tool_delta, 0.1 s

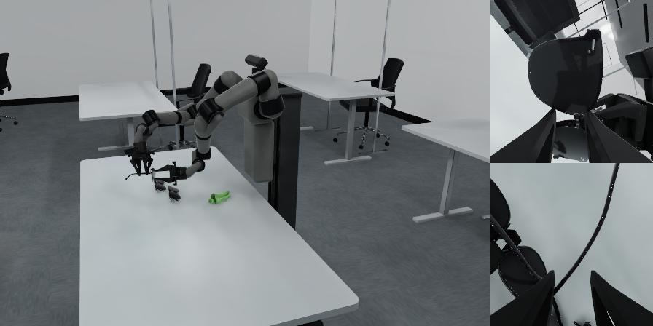R -449 691 1768, 14 86 -48, -95 25 17, 35. L -386 682 1722, -99 1 -14, -7 -89 44, 28. Base. Camera 840, 0 34 94, 100 0 0

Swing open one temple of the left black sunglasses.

R499504504501500507501 L500500500500500500495 B500500500
